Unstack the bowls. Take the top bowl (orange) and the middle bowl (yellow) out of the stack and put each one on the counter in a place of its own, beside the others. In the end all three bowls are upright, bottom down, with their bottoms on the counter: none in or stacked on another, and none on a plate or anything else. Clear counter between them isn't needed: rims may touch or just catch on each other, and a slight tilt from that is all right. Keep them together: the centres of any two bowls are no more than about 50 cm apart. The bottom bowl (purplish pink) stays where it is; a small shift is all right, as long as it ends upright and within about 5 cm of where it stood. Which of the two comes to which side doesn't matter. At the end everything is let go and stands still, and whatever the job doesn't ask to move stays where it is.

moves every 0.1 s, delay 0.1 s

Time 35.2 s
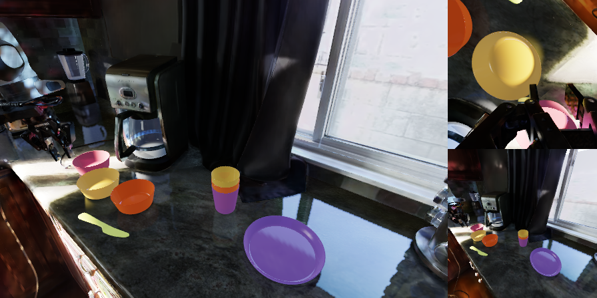C529 R384592398521598502402521493036e385477289

hold
hold
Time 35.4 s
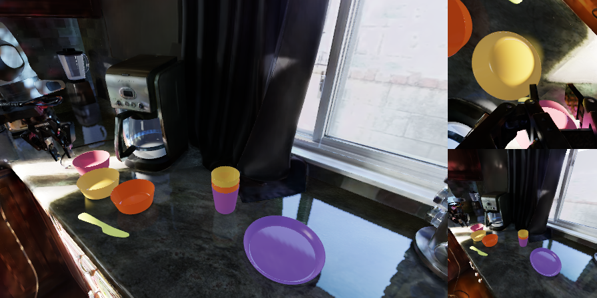C529 R384592398521598502402521493036e385477289

hold
hold
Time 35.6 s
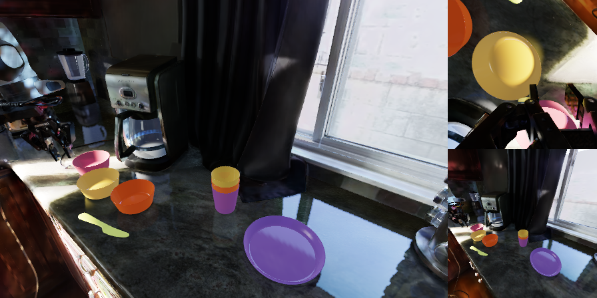C529 R384592398521598502402521493036e385477289

done
